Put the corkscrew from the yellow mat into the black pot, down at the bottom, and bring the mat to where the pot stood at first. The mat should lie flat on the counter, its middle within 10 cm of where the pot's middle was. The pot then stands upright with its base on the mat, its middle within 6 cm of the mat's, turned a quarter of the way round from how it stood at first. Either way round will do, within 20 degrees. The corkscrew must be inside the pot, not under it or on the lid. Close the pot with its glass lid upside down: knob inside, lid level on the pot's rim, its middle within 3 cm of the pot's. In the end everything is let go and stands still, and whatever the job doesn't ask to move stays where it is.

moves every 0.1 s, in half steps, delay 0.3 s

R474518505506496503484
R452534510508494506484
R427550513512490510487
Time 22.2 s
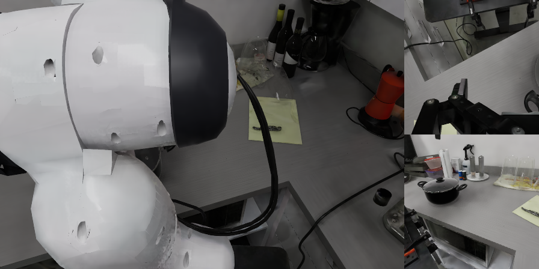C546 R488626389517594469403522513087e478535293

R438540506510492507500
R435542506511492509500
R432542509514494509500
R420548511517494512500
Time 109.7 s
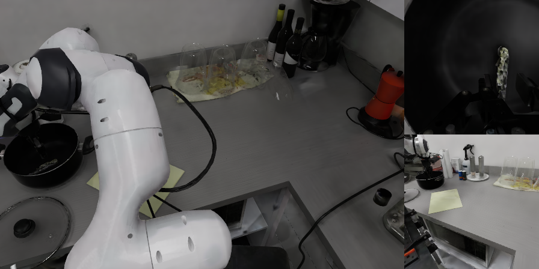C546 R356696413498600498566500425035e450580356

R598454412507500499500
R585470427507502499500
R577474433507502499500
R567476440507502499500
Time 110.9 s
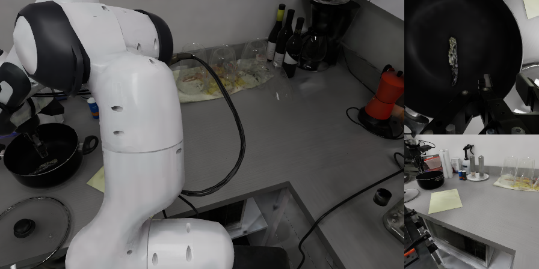C546 R373679394497600501567503426035e463555341

R532490479506500500500
R530492483507500499500
R526494487506500500500
R523494487
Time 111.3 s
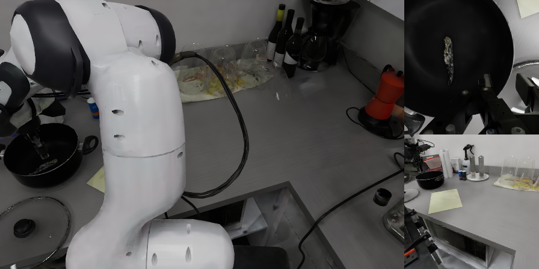C546 R375678392496600501566503425035e464553338

R522494488
R522496488
R519496488
R515498489
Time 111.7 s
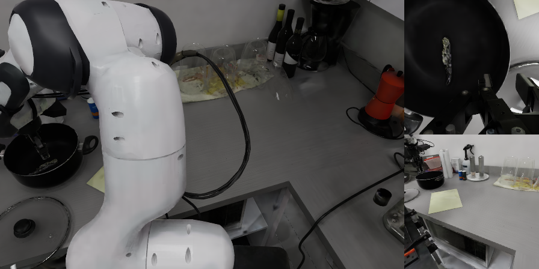C546 R376677392496600501566504425035e465552337

R507498493
R503498497
hold
R496502501
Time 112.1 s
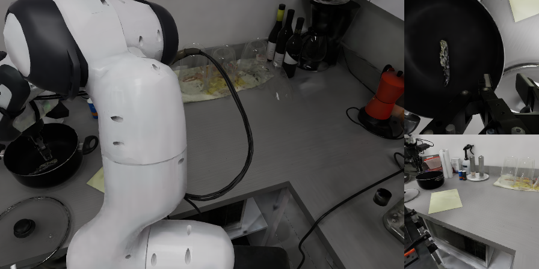C546 R379677390496600504566505425035e466550334

R496502501
R496504501
R496504501
R496504501
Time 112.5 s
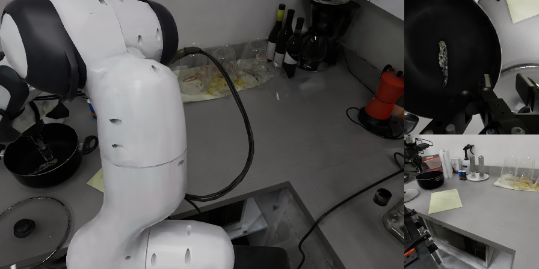C546 R379676390497600504566505425035e466549334

R496504501
R496504501
R496504501
R503532500
R511560498
R519580496
R518592499
R510586499
R501572501
R497558503
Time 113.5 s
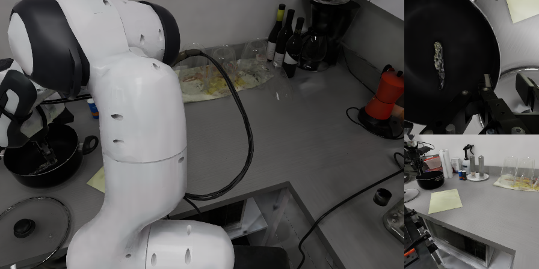C546 R381685389495600502566505425035e466552338

R496546504506500497500
R496536507507500496500
R495526510507500496500
R495522513504500496500
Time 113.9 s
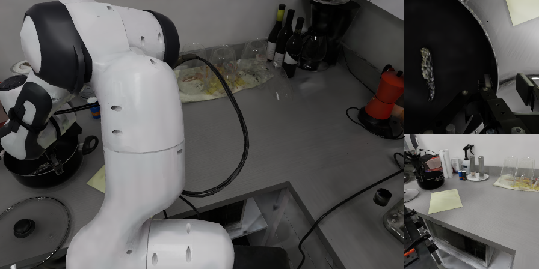C546 R382694388495600501566504425035e465556343

R495520513506500497500
R495522515506500497500
R495524515506500497500
R494524514504500496500
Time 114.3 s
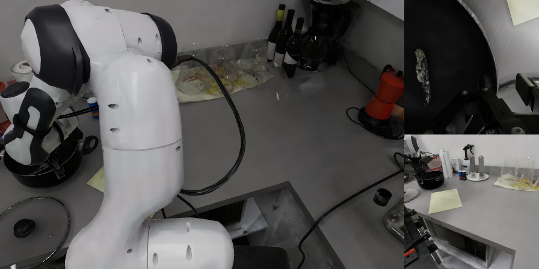C546 R382697388495600501566504425035e464558344

R492518512506500497500
R492512512506500497500
R494508514506500497500
R495506513506500497500
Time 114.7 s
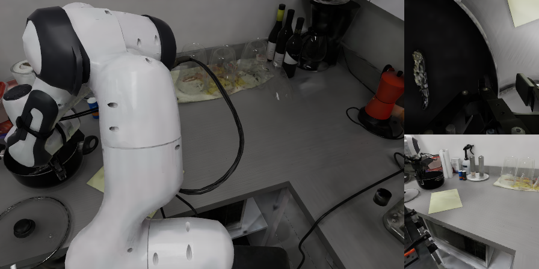C546 R382700388495600501566504425035e463559345

R497506514506500497500
R497506514506500497500
R497506511504500496464
R496504507503500497464
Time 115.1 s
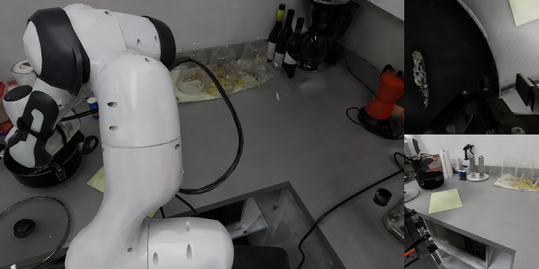C546 R382700388495600502566505425035e463559346

R497502503501500499467
R500500503501500499478
R503500500499500499488
R504500499499500499495
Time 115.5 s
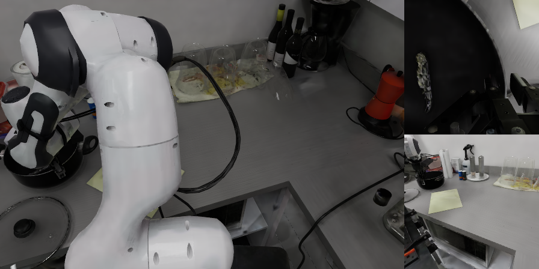C546 R381701389496600504566505425017e462560346

R506500500499500499495
R506500500499500499495
R506500500
R506500500
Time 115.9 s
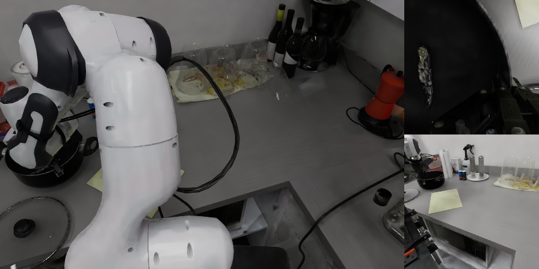C546 R381701389496600504566506425004e461560346

R506500500
R506500500
R506500500
R504500499
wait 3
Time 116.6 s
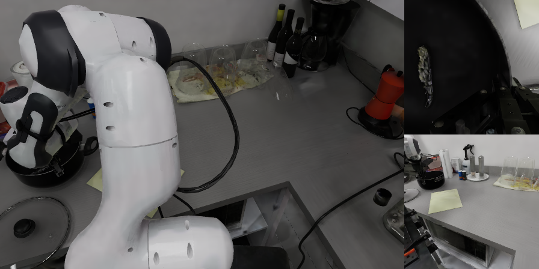C546 R381701389497600504566505425004e461560346

hold
hold
hold
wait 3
R500462497
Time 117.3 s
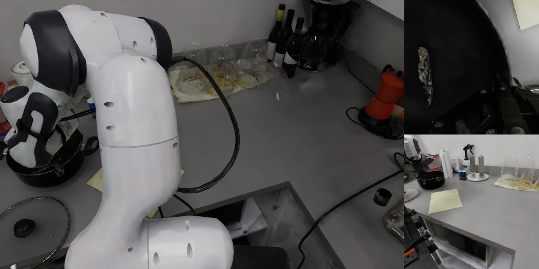C546 R381701390497600504566505425004e461560346

R500422497
R516414491501514501495
R532412487506526500495
R549426482511538500495
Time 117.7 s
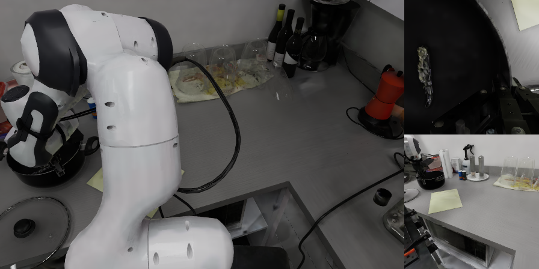C546 R382700389497600501566503425004e463559345

R562438475513548499495
R568446473514556501495
R568450473515558502495
R569450477517560503495
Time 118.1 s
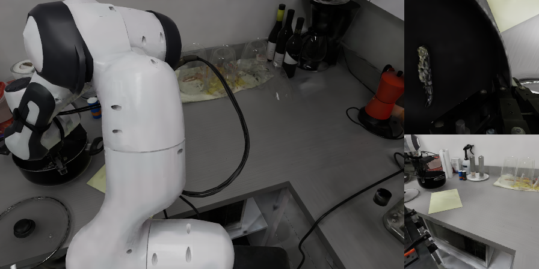C546 R388695387499600498557499418004e466555342

R569450480518560502495
R570452484520560504495
R571452486521560502495
R571452488520560501495
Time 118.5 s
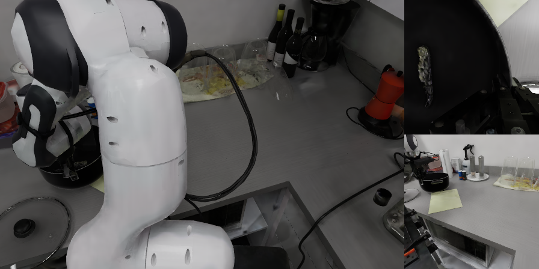C546 R399695380500600496532496405004e468549334

R574452489520560501495
R574454491521560499495
R575454493521560499495
R575456493523560498495
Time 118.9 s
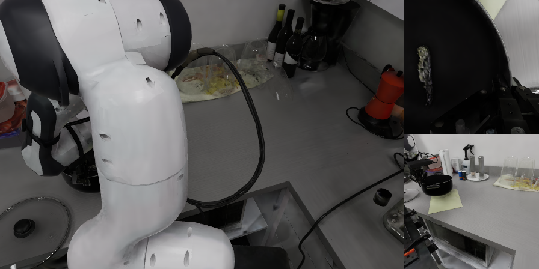C546 R411694375500600496504496400004e470544326

R574456494521558497495
R554456505523544498495
R535476514523528498495
R516490523521518499495
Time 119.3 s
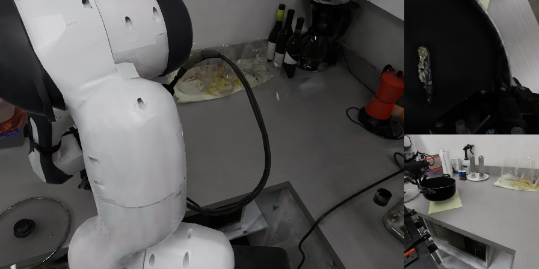C546 R422694370501600495475496403004e470541317

R508504526520512501495
R500510527517510501495
R493510525514508503495
R489508524513506505495
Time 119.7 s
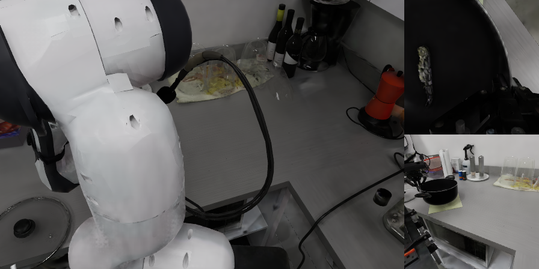C546 R429694367503600498462499408004e470539313

R483504526513506505495
R483496526513504505495
R482498525510504505495
R479500522508504503495
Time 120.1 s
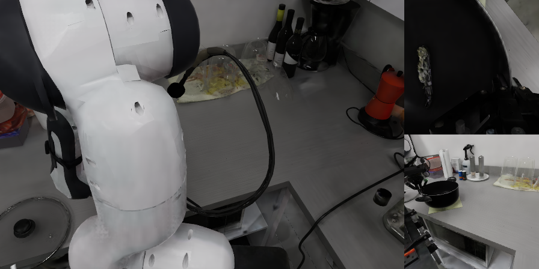C546 R431699367504600500459501409004e472541318

R479504522508502503495
R478502520508502503495
R478500520507502504495
R479498519507502504495
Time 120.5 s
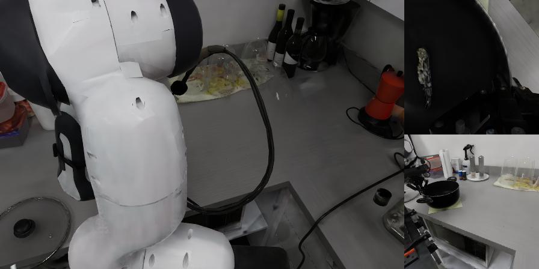C546 R431700368504600501459503409004e472541320

R479498519507502504495
R479498519505502506495
R479498519505502506495
R479498519505502506495
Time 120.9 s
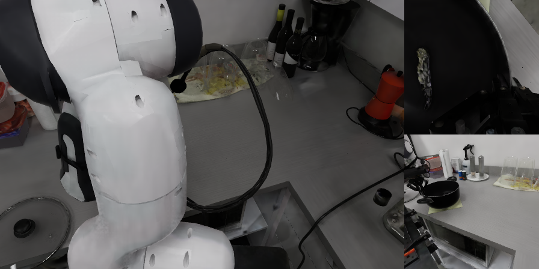C546 R431700368504600502459504409004e472542321

R479498519505502506495
R478498518504502504495
R481498512
R483498511
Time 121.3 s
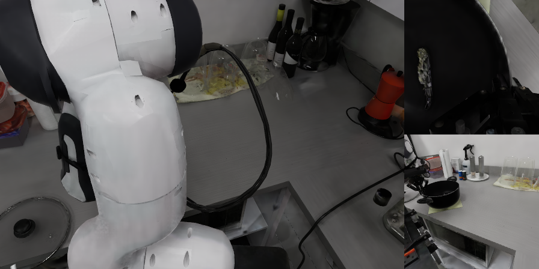C546 R431700368504600503458504409004e472542321

R483498508
R483498508
R484498506
R487498504
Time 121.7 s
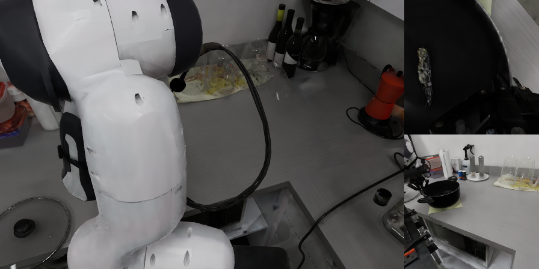C546 R431700369503600503457505410004e472542322

R487498504
R489498502
R490498501
R493498501
